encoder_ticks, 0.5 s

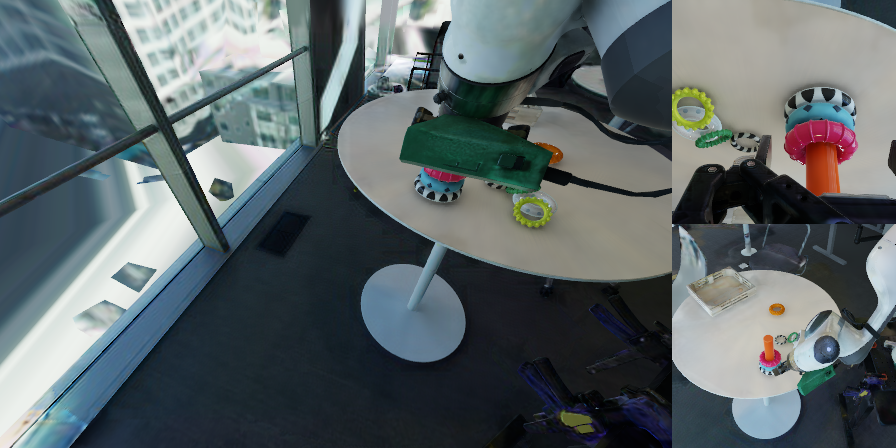R joints -7 15 26 -124 -53 131 115, 569 90 138, 25 -44 -86, 86 52 -2, 88. Camera 356 454 378, 59 -37 -72, -52 -85 1
1969,2221,2346,632,1447,3541,3356,88

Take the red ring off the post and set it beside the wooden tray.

1972,2252,2333,657,1418,3550,3378,88
